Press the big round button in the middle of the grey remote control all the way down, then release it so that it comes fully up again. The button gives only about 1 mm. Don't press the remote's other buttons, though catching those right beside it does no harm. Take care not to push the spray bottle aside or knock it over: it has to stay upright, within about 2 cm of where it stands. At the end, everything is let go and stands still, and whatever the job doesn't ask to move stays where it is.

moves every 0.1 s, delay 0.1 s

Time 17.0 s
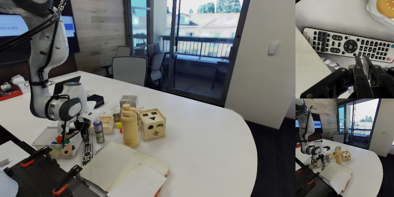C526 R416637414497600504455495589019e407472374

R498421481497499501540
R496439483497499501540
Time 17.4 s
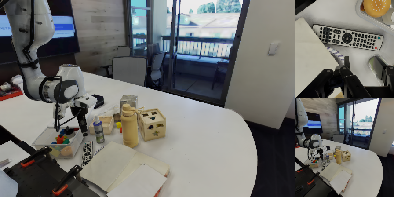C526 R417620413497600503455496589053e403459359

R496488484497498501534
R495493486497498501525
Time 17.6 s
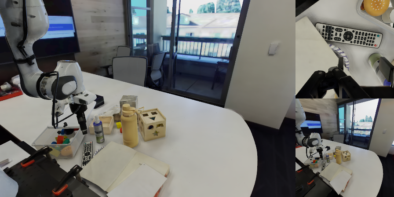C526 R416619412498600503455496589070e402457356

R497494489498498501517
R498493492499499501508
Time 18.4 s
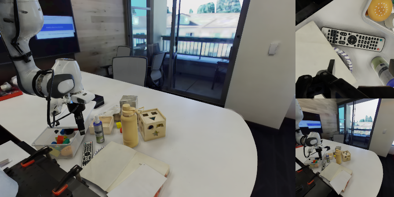C526 R416617409496600501454497589087e400455353

R500502502
R500502502
R500502502
R500502502
R500502502
R500502502
R500502502
R500502502
R500502502
R500502502
R500502502
R501501502
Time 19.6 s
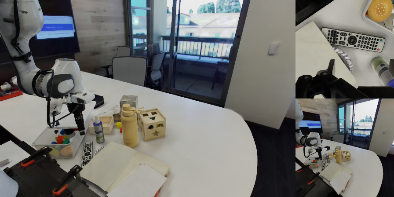C526 R415617409496600501454497589087e400455353

R501501502
hold
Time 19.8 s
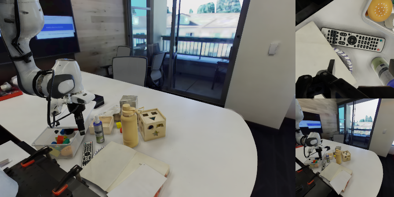C526 R415617409496600501454497589087e400455353

hold
hold
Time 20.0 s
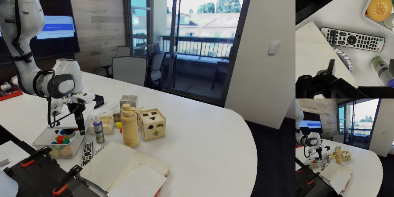C526 R416617409496600501454497589087e401456354

hold
hold
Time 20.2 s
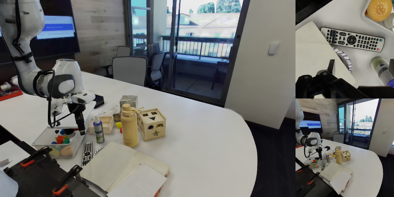C526 R416617409496600501454497589087e401456354

hold
hold
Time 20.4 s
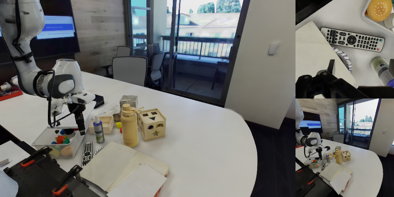C526 R416617409496600501454497589087e401456354

hold
hold
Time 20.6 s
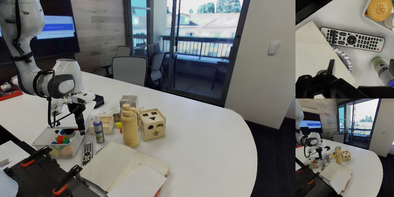C526 R416617409496600501454497589087e401456354

hold
hold
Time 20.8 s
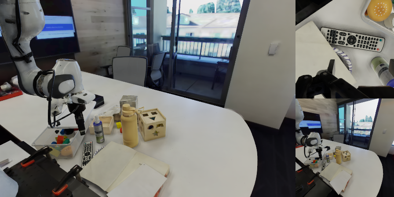C526 R416617409496600501454497589087e401456354

hold
hold
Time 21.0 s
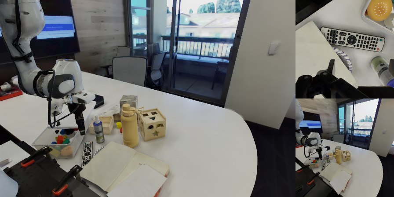C526 R416617409496600501454497589087e401456354

hold
hold
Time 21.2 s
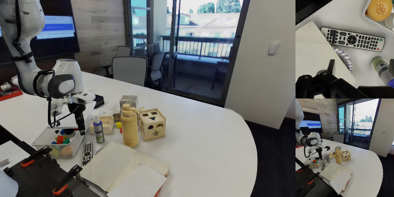C526 R416617409496600501454497589087e401456354

done
